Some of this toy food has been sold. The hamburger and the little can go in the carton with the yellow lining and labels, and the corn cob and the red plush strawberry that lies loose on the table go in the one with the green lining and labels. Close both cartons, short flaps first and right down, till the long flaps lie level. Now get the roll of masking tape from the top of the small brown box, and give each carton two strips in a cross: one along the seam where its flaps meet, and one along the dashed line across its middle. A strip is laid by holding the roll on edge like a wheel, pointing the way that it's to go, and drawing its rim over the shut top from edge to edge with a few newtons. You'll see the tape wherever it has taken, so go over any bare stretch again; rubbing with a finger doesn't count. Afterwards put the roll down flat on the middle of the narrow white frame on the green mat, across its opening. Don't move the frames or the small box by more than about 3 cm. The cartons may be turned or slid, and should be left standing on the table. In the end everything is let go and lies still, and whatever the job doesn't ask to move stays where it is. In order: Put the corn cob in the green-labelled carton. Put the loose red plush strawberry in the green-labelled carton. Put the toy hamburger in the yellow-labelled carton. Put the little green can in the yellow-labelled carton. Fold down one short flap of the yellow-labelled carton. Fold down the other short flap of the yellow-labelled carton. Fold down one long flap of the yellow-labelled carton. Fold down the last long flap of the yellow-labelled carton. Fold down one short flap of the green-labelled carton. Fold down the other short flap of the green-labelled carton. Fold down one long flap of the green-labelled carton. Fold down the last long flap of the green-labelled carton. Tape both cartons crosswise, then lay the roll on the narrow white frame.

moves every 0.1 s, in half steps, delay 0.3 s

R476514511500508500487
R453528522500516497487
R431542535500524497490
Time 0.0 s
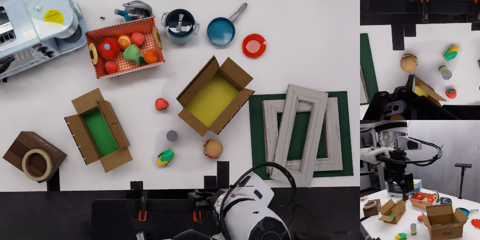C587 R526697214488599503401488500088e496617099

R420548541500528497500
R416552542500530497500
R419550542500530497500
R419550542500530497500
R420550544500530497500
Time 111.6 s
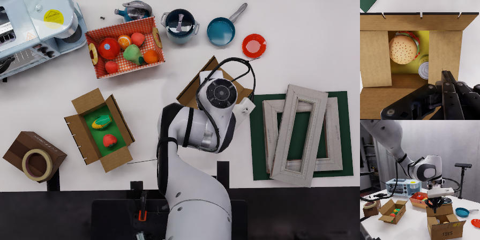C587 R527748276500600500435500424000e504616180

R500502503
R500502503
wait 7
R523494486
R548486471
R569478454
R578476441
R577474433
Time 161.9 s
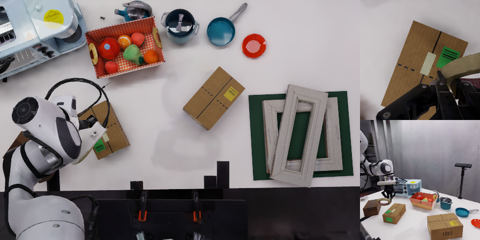C587 R430751251518596480431498427013e465620176

R500516527460540469490
R500514527459540471490
R497516524463536475490
R495516523471530479490
R492518517481520485490
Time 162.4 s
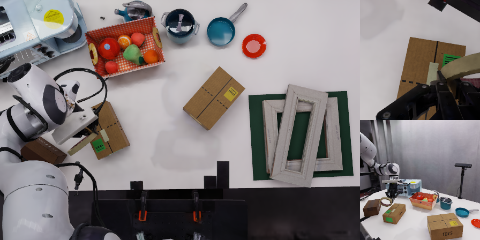C587 R431754254530584455418499443013e454636190

R491516510488514489490
R489512503493510493490
R490506499496510496490
R493498496496510496490
R497498494497510497490
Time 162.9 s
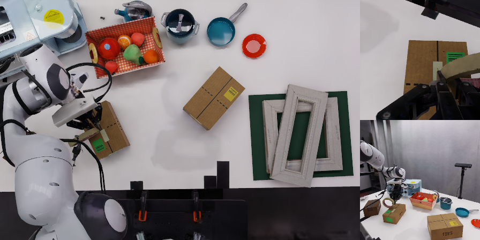C587 R432759257532574440412499453013e450653201

R497500494497510497490
R497502494497510497490
R497506494497510497490
R497510494497510497490
R497510494497510497490
R497510494497510497490
R497510494497510497490
R497510494497510497490
R497510494497510497490
R497510494497510497490
R497510494497510497490
R497510494497510497490
R516512503496512496490
R533516511493514496490
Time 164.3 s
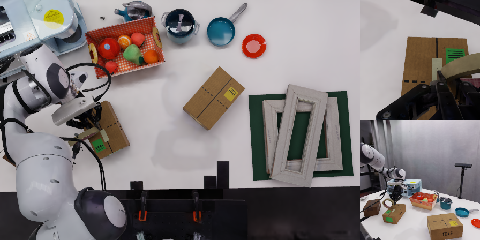C587 R431761257532573440412500453013e450656202

R550516519494512495490
R566514528494510495490
R577514532497508494490
R583512537497506494490
R587512538500504494490
R587510538501502493490
R587510538501500493490
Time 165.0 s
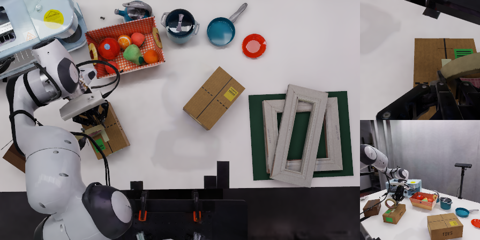C587 R437761260528572436410497457013e453658205

R585510540501498493490
R585510540501498493490
R585508540501498493490
R575508536501498493490
R568508532500500492490
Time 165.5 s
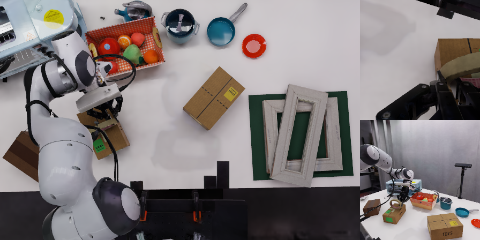C587 R448761265527571435409497458014e457659208

R554476527500516492490
R548446525500532492490
R526446516500548492490
R497454506498558496490
R474468496497564497490
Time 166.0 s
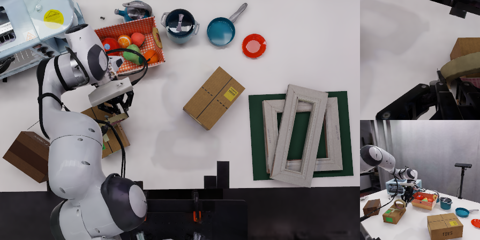C587 R458760270526571435408498461014e461660210

R460476488497564497490
R455480484496564496490
R455478481494564497490
R455478478494566497490
R458478478494566497490
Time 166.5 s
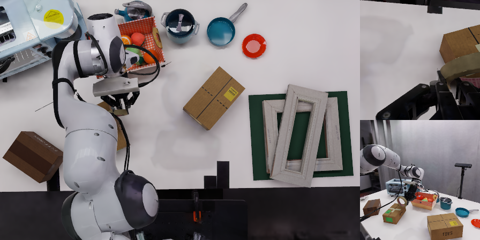C587 R456758272505572431400498491014e466660213

R458478478497568497490
R456476477496568499490
R456474474496568499490
R456474471496568499490
R457476470496568499490
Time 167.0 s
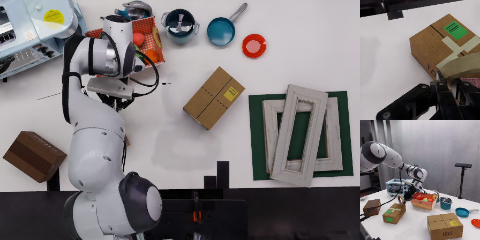C587 R446758272479572434404499529014e468656212

R456476468496566499490
R456476465496566499490
R456474465494568497490
R457474464493568499490
R459474465494568500490
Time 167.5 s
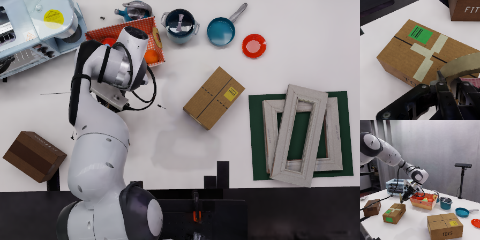C587 R438758272458572444419498559013e468648208

R466476466494562500490
R471478466494558500490
R484484467494542500490
R493492469494528500490
R500498473493518502490
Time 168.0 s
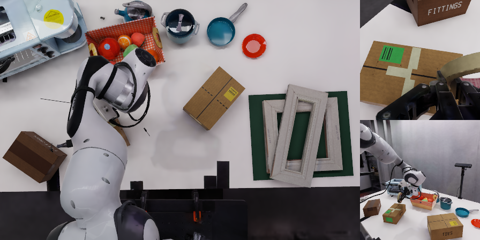C587 R428758271440572465447497585013e467638200

R502502480493514502490
R502498486494512500490
R501500487494510500490
R499504489494508500490
R499504489494508500490
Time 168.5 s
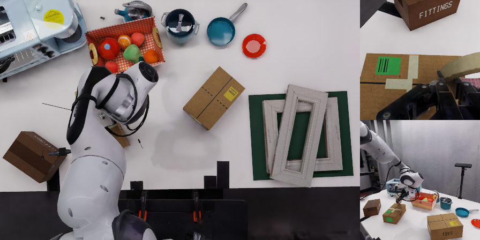C587 R428759268437572469454498589013e467635197

R498510490496508502490
R498512490496508502490
R497510492496508502490
R498506493496508502490
R498504493496508502490
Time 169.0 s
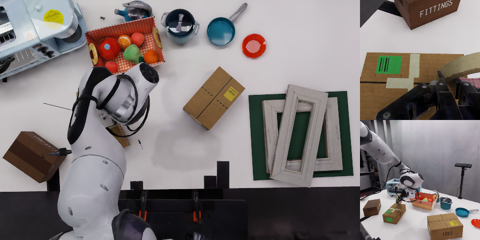C587 R428761268437572469455499589013e467635197

R498504493496508502490
R498504493496508502490
R498504493496508502490
R498504493496508502490
R498504493496508502490
R500510476496508502490
R504514460496508504490
R512514446496508504490
R518514430494506503490
R526512415493504502490
R531512406493504499490
R535512402493504499490
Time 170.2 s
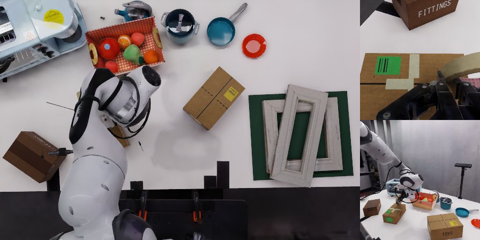C587 R428761267435570471457497590013e467634197

R538510399494504497490
R540510399493502496490
R540508399493502496490
R542508400493502496490
R542508400493502496490
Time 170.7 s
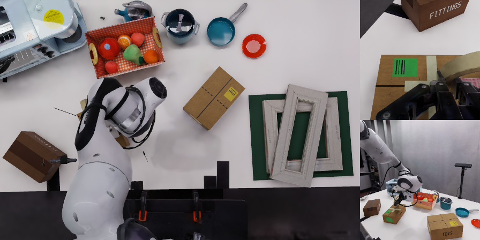C587 R432762258434569472458497591014e469630194

R542508400494502495490
R542508400494500495490
R543506399494500495490
R543506399493500496490
R545506400493500496490
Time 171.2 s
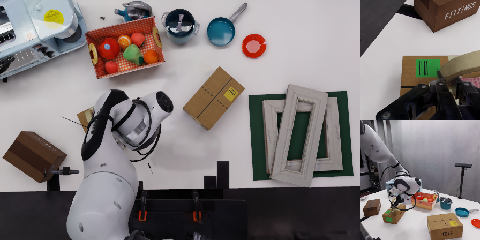C587 R435762250434569472458497591014e472626190

R543506402493500496490
R543506402494500495490
R543506402494500495490
R542506400494500495490
R542506400494500495490
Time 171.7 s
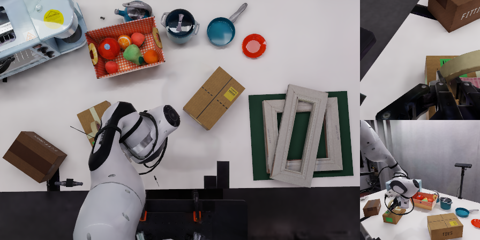C587 R441762239433569472458497591014e475621185

R539506406494500495490
R537506412494500495490
R533462416494500497490
R532420421494498497490
R524420435
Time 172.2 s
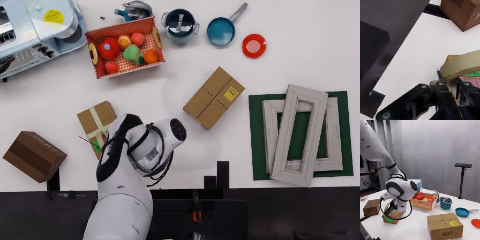C587 R445762231434569472459497591014e478618181

R508428456497506500490
R498452466496508502490
R497474468494506500490
R500488470493504499490
R502494474494504497490
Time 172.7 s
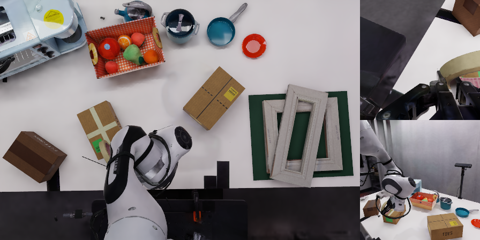C587 R449754224435570470456497590014e485612173

R502492480496504499490
R501490487
R500490494
R500494500
hold
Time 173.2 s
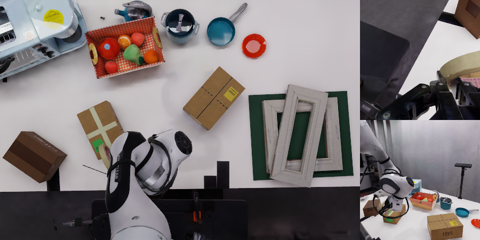C587 R449753220435570470458500591014e488611169

hold
R500504503
R500504503
R500504503
R500504503
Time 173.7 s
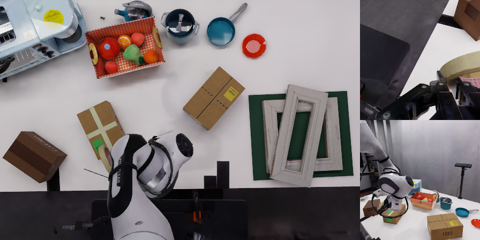C587 R449751220434569471459500591013e490610168

R500504503
R500504503
R500504503
R500504503
R500504503
R500504503
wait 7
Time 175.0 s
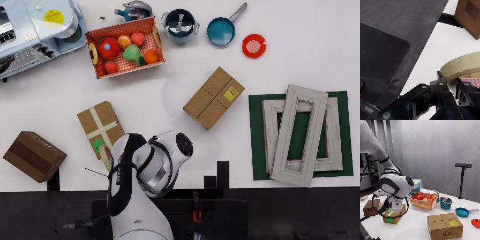C587 R449752220435570470459500591013e489610168

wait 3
R522496517500496500490
R546492536501494499490
R568490553501490499490
R582488561500490500490
R588488564499490499490
R587490562499488499490
R585492561499488499490
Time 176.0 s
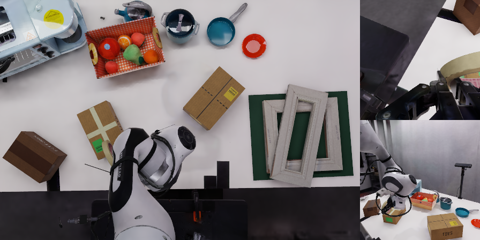C587 R455751227437571469455499589013e488611171

R585492561499486499490
R585492561499486499490
R587492562499486499490
R587492562497486497490
R588490561497486497490
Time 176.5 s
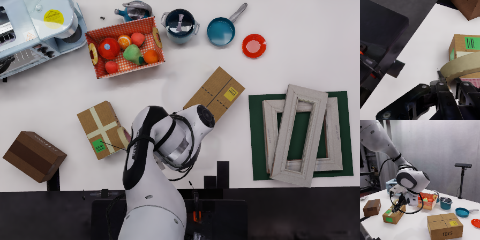C587 R470749238440573467450499587013e487615179

R588490561497486497490
R589490562500486497490
R589490562500486497490
R589488562499486499490
R589488562499486499490
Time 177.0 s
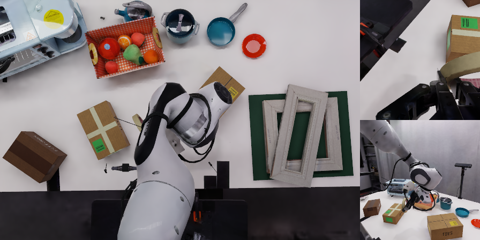C587 R484747250444574463445499583013e487621189

R589488562497486497490
R589488562497486497490
R591488564498486496490
R590488565500486497490
R590488565500486497490
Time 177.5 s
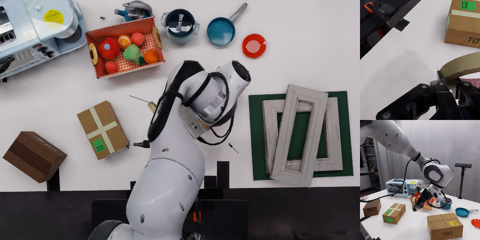C587 R498746261447575461439499579013e489629199

R590488565499484499490
R588488564499484499490
R590496565499484499490
R590504565498484496490
R590508565498486496490
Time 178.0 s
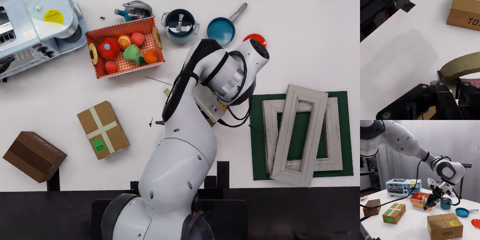C587 R513744273451577459434498575013e494639208

R582520561498486496490
R575528554499486499490
R566530546499486499490
R556526540499488499490
R540514528499490499490
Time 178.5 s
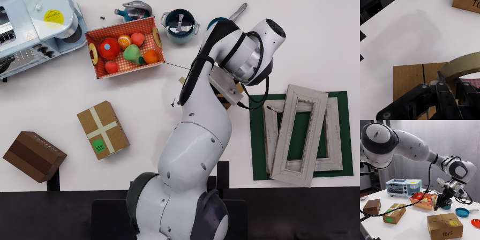C587 R526747284455578457430499571013e503653215

R528508520499494499490
R518504513
R513504509
R510506507
R509506505
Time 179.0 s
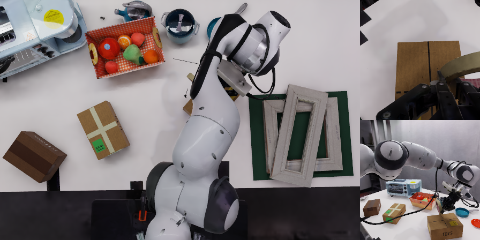C587 R532752288457578454427500568013e510665219

R507506504
R509502505
R509500505
R509504505
R509506505
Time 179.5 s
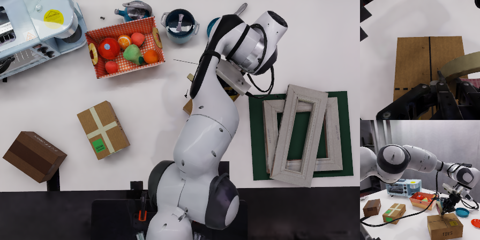C587 R532756288458578453426501567013e511668219

R509508505
R509508505
R507508507
R507508507
R507508507
R507508507
R507508507
R507508507
R507508507
R507508507
R524512497
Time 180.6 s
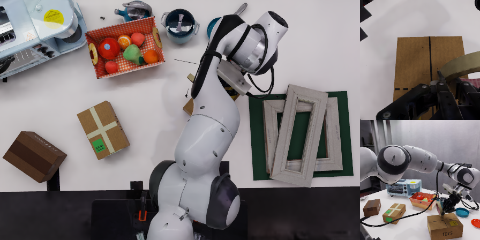C587 R532756288458577453426500567013e512669219

R543516488
R557516476
R570516461
R578514452
R579512445
R579508440500500494490
R579506437500500492490
R579506434500500492490
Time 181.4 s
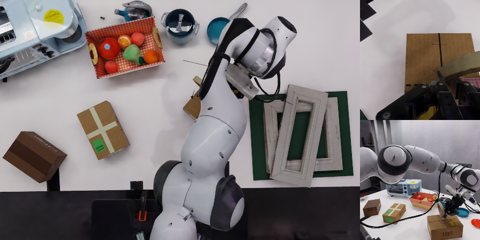C587 R538757285456577454426498567014e514668219

R579504431500500492490
R579504428498500493490
R579504428498500493490
R576504428498500493490
R573504431498500493490
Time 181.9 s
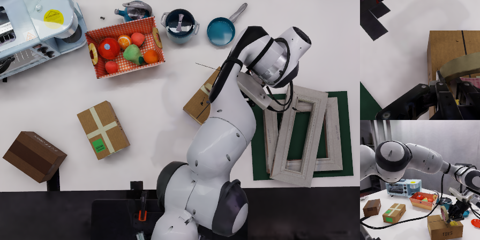C587 R548757277455577454426497567014e516665218

R562474443498516493490
R553444454498532493490
R533444476497546494490
R507448498499556499490
R481460521500562503490
